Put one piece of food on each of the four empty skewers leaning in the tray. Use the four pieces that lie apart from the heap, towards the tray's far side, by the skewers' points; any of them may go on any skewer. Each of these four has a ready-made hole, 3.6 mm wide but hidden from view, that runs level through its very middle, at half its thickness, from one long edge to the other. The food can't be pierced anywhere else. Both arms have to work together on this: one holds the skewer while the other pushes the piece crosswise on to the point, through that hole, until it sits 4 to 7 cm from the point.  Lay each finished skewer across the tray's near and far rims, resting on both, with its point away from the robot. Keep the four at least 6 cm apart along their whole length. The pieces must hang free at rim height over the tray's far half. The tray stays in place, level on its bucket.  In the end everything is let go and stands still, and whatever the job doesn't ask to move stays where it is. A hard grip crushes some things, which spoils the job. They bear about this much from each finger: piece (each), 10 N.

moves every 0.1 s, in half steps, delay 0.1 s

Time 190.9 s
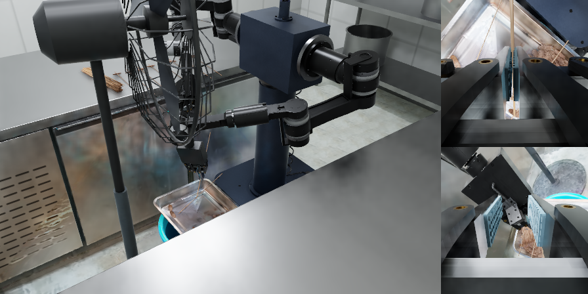C534 R470696568505561421434561543028 L482746558516594530597491476001

L503474492503496495500
L500474493503496495500
L500474493
L500474493502496497500
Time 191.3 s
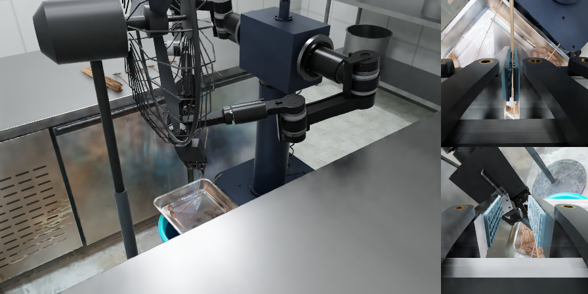C534 R470696568505561421434561543028 L483741556519593533597488478001

L499474494502496497500
L498474492500494500500
L499472494
L498472496501496503500
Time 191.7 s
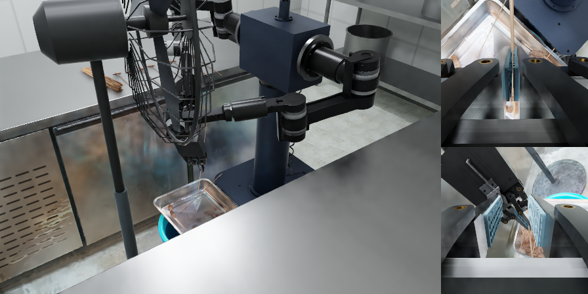C534 R470696568505561421434561543028 L483735555519592534597487481001

L496474495501494506500
L498474496501496506500
L495474497500496507500
L494472498498496511500
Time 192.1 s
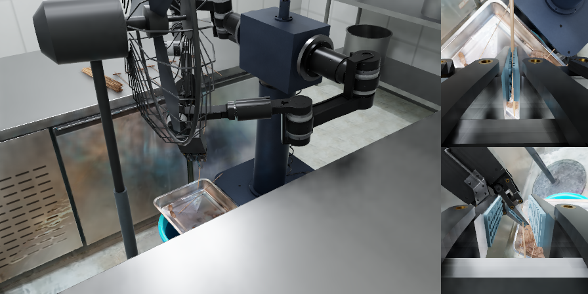C534 R470696568505561421434561543028 L482729554515592535598490484001

L494474498498496511500
L493474500497496515500
L493474500496494517500
L491474499496494517500
